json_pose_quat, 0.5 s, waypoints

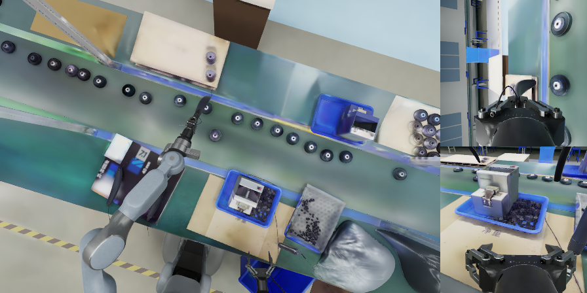R 301 -326 97, 78 23 -58, 27 -96 -1, 103. L 898 192 206, 90 -3 -44, -44 2 -90, 10. Camera 725 27 1082, 5 1 -100, 30 -95 0
{"right": {"position": [0.301, -0.326, 0.097], "rotation": [0.068, -0.881, -0.117, -0.454], "gripper": 0.103}, "left": {"position": [0.898, 0.192, 0.206], "rotation": [0.368, -0.590, 0.610, -0.380], "gripper": 0.010}}

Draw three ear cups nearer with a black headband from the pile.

{"left": {"position": [0.901, 0.196, 0.202], "rotation": [0.368, -0.594, 0.605, -0.382], "gripper": 0.000}}
